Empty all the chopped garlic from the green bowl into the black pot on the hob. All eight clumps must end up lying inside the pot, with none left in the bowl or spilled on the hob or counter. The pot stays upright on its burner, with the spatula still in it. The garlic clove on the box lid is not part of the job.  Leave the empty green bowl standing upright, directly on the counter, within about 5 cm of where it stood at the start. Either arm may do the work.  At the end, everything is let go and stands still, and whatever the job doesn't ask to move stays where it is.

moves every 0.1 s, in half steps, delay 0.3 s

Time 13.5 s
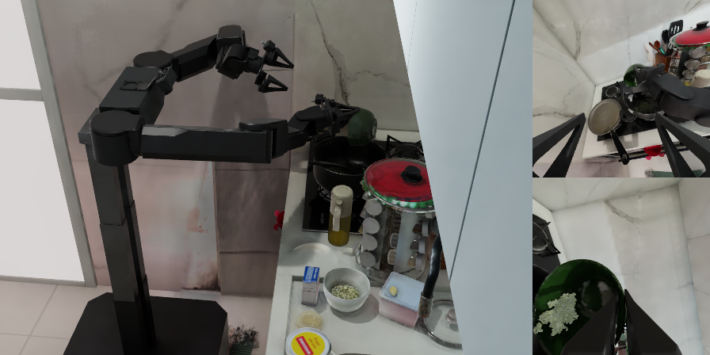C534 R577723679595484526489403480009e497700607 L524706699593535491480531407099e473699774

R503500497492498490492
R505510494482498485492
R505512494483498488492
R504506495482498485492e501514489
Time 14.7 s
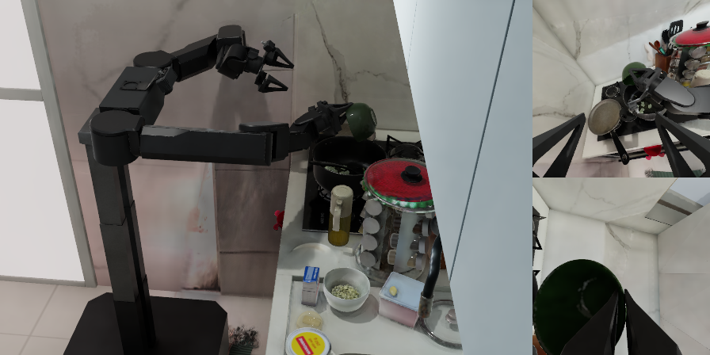C534 R573722684586473544468405505009e498701605 L524706699593535491480531407099e473699774

R503506497
hold
hold
hold
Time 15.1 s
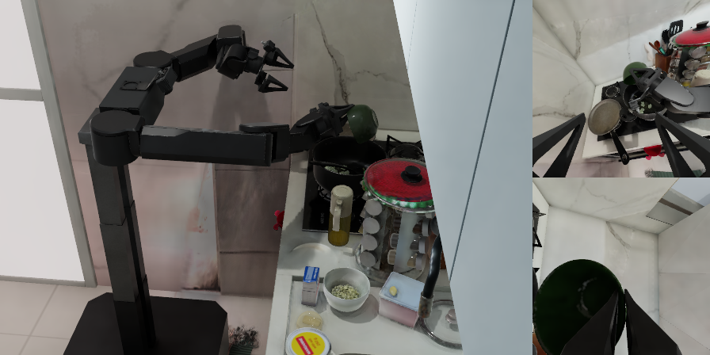C534 R574723683586473543468406506009e498701605 L524706699593535491480531407099e473699774

R503498493514506508492
R507496485525510518492
R504494482531512523492
R498490479531510523492
R491492476532508526492
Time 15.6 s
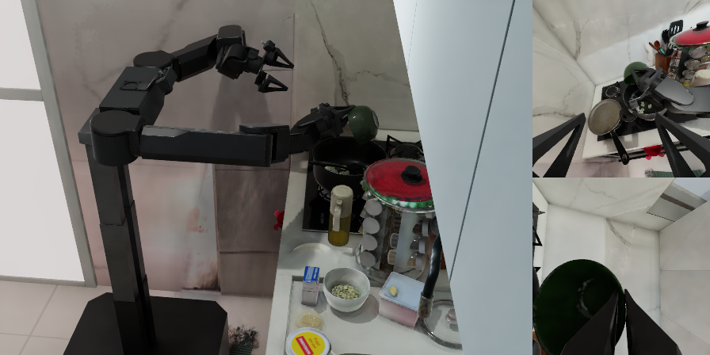C534 R576723681589475537472404501009e498702604 L524706699593535491480531407099e473699774

R487494470532510526492
R480494467531510523492
R476494465531508523492e497518454
R471496463530508525492e495520447
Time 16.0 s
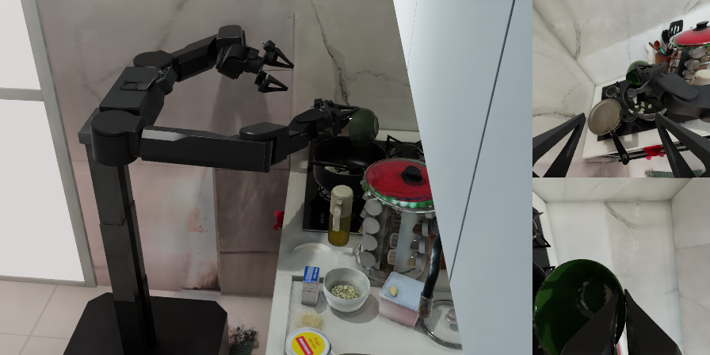C534 R576722674596483523487402482009e498704600 L524706699593535491480531407099e473699774

R469498457532508526492
R464500455531508523492
R458496452531508523492
R454502451531506523492
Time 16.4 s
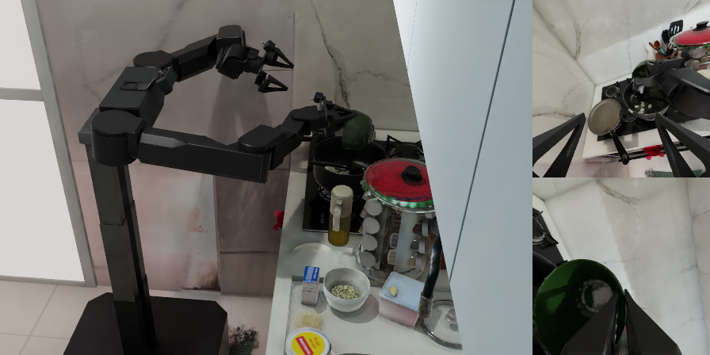C534 R573722665599496511500407464009e497706591 L524706699593535491480531407099e473699774

R452502447530506520492
R464502468520502514492
R463504470518502513492
R458508461523506517492
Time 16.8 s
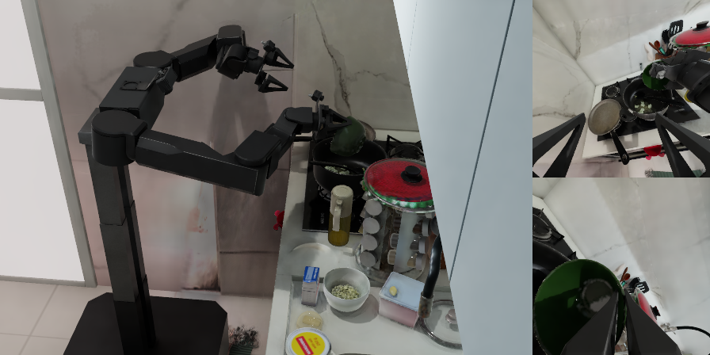C534 R567723652599510501509417445009e495709581 L524706699593535491480531407099e473699774

R461506460519504515492
R464508455519504515492
R460508453522504514492
R459510455522504514492
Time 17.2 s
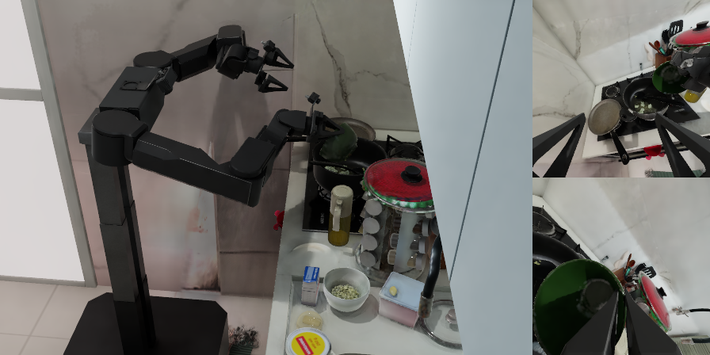C534 R561725643598520497513425435009e492711572 L524706699593535491480531407099e473699774

R462518449521504516492
R459518450522504514492
R461516451520506514492
R463522452520506514492
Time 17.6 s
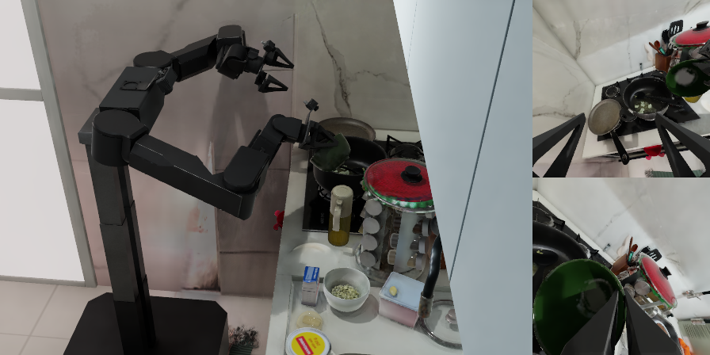C534 R556729632595531494516436425009e488715563 L524706699593535491480531407099e473699774

R464522453522506514492
R465524451520506514492e468508455
R468524450520506514492e466506454
R467526452518506513492
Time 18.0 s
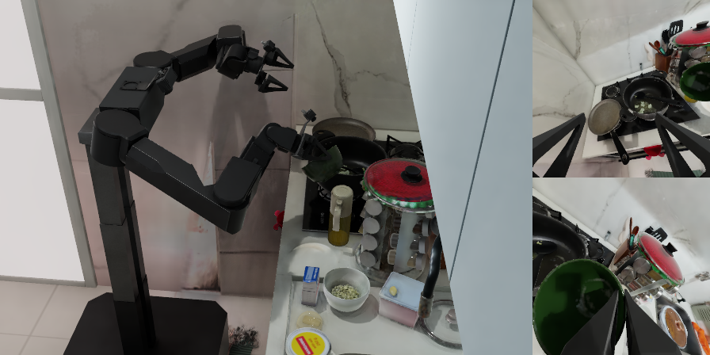C534 R549735619590544492516451414009e481719553 L524706699593535491480531407099e473699774

R468528455518506513492
R471536454520506514492
R473536453522508514492
R477532454520508514492e462512463
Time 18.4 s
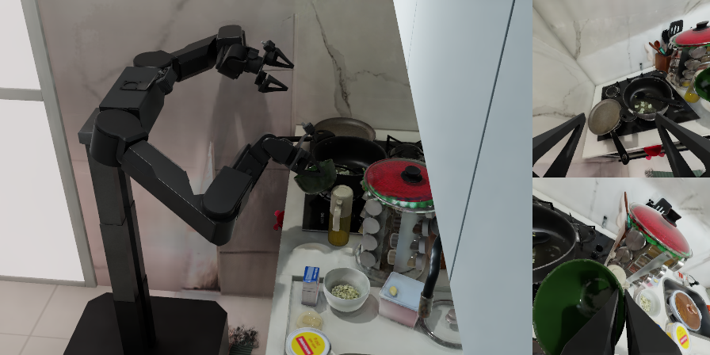C534 R545741609585552491514462409009e475721546 L524706699593535491480531407099e473699774

R481532456519508511492e461512465
R481534456519508511492
R479540460520508514492
R482546459520508514492
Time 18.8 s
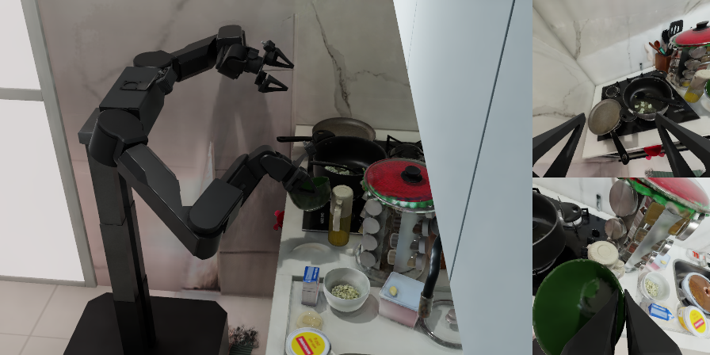C534 R542749599578562493510476404009e468726539 L524706699593535491480531407099e473699774

R488544459521510512492
R490540458519512511492
R495548458518512513492
R497554459520512514492
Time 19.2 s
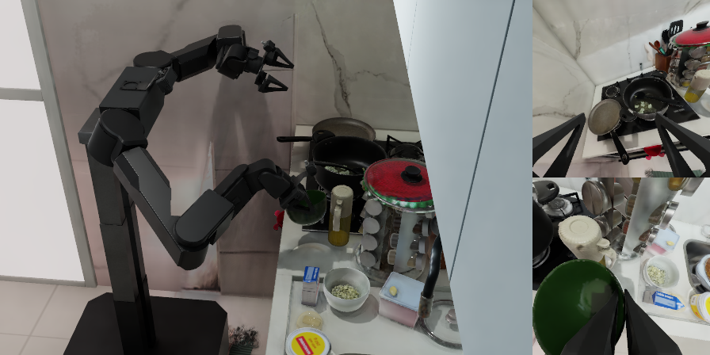C534 R538760592571570498506491401009e460731534 L524706699593535491480531407099e473699774

R498550462518512513492
R497552468518512513492
R497552479518510513492
R499546484516510509492
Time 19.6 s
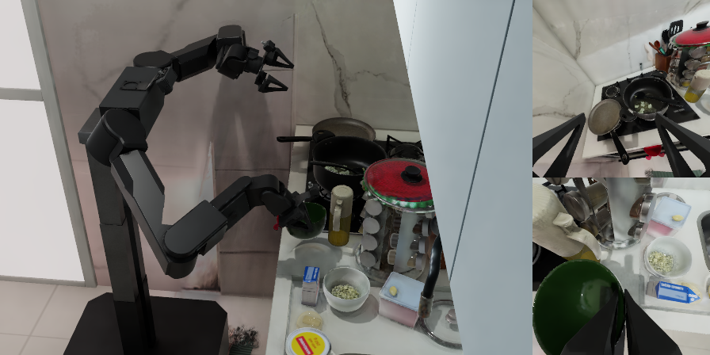C534 R537771584563577501498504400009e454736532 L524706699593535491480531407099e473699774

R499528493511506505492
R507518503506500501492
R513514510
R513518510
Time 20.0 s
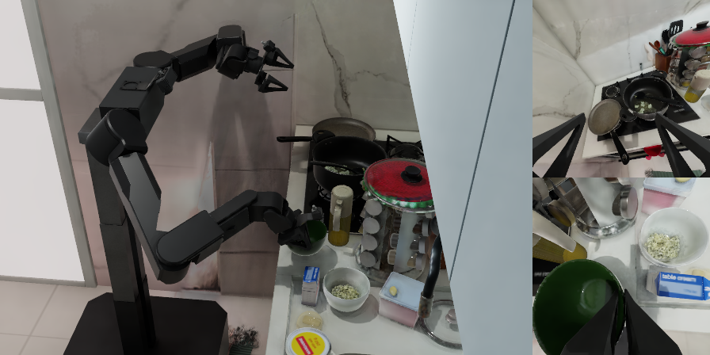C534 R536781579557582504489512401009e451741532 L524706699593535491480531407099e473699774

R511518518
R510514522
R506508520
R506506520
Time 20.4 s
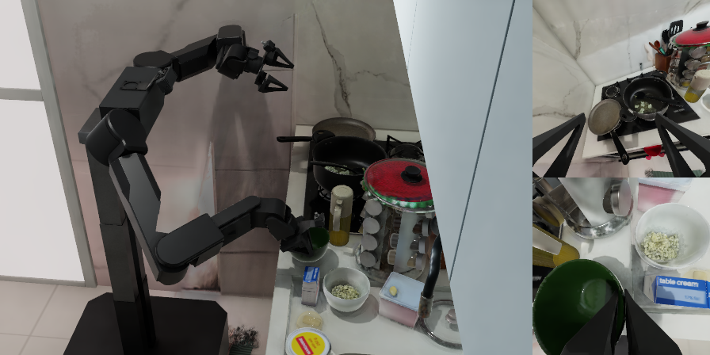C534 R538784578558581503489511401009e450742532 L524706699593535491480531407099e473699774

R504508520
R505514522
R503510521
R502508521
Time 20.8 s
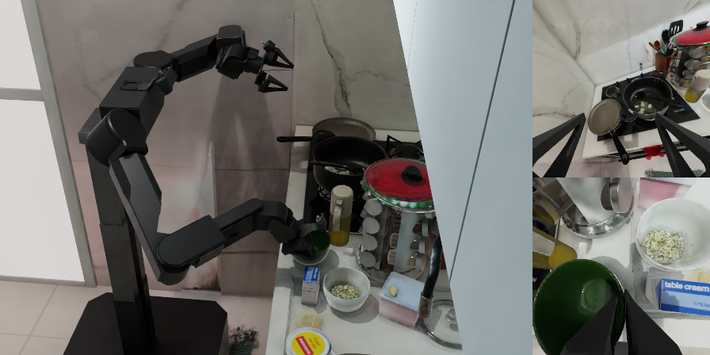C534 R539786578558581503489511401009e451743533 L524706699593535491480531407099e473699774

R498506519
R498506519
R498506519
R498506519
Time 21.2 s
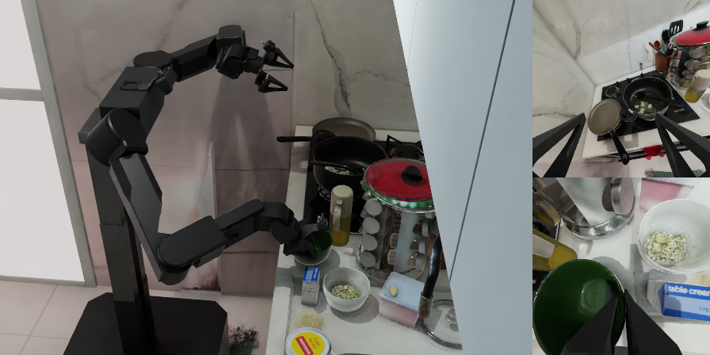C534 R540786578559581503489512401009e451744534 L524706699593535491480531407099e473699774

R497506516
R495506511
R495506506
R495504506
R496506505
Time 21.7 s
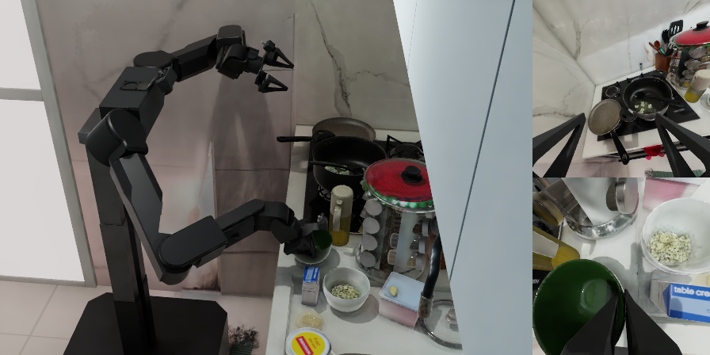C534 R541787580559581505490513401009e452744534 L524706699593535491480531407099e473699774

R498504504
R498504504
R498502504
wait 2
R498502499499500502526
R498502499499500502526
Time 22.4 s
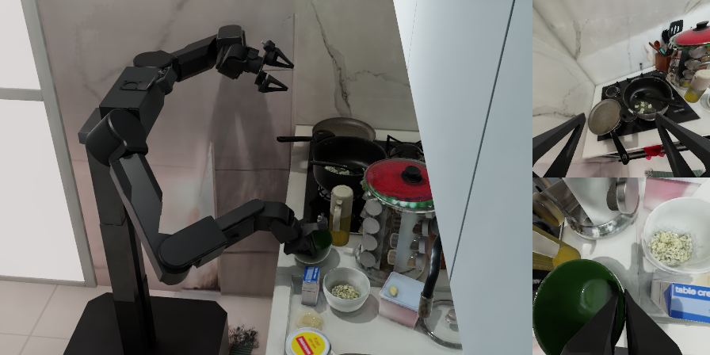C534 R541787580559581505490514401009e452745534 L524706699593535491480531407099e473699774

R500502500500500500521
R503494497
R504492495
R504492495
R504494495
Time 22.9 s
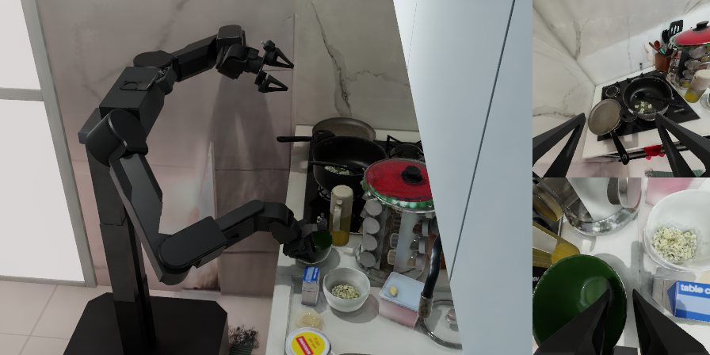C534 R540788581558582506491514401033e452744534 L524706699593535491480531407099e473699774

R498448490
R489406486
R480370486499498493500
R464368477499500493500
R436394482
R418408487498498495500
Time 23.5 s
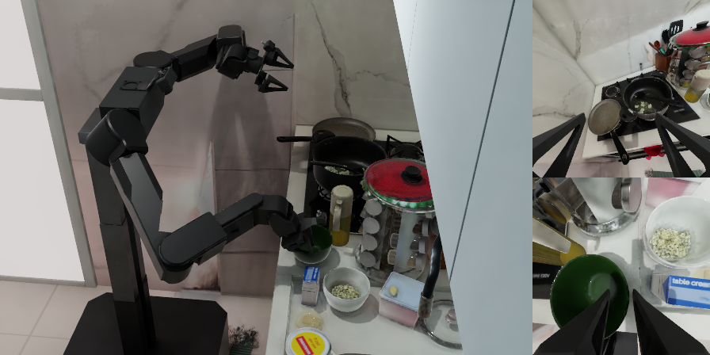C534 R537776580556583506490514401033e451740532 L524706699593535491480531407099e473699774

R444442492498498495500
R481468498499498493500
R499488497
R501492494
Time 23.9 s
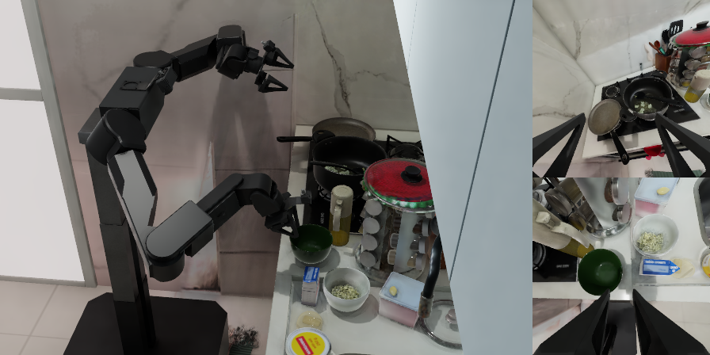C534 R525760578557582506490513401033e446731525 L524706699593535491480531407099e473699774

R501492494
R502494495
R502496496
R501496498
hold
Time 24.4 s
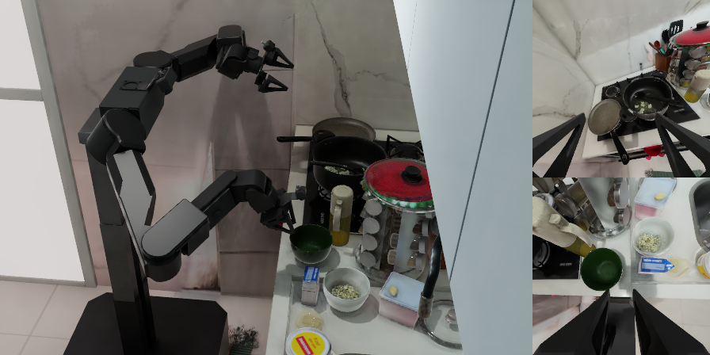C534 R525759577558582506490514401033e445730524 L524706699593535491480531407099e473699774

hold
hold
hold
hold
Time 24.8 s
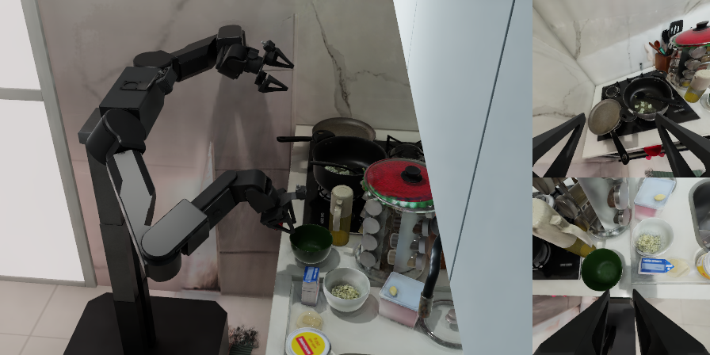C534 R525759577558581506490514401033e445730524 L524706699593535491480531407099e473699774

hold
hold
hold
hold
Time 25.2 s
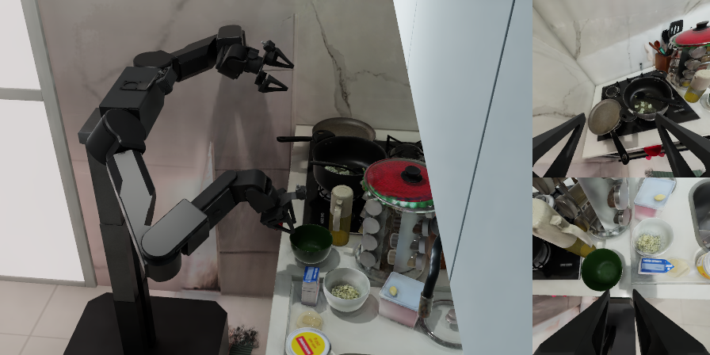C534 R525759577558581506490514401033e445730524 L524706699593535491480531407099e473699774

hold
hold
hold
hold
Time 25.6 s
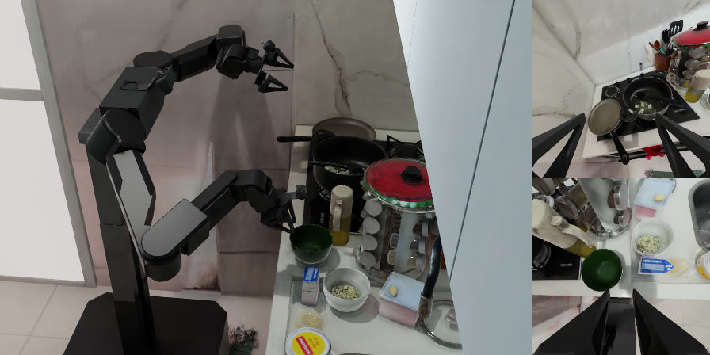C534 R525759577558581506490514401033e445730524 L524706699593535491480531407099e473699774

done
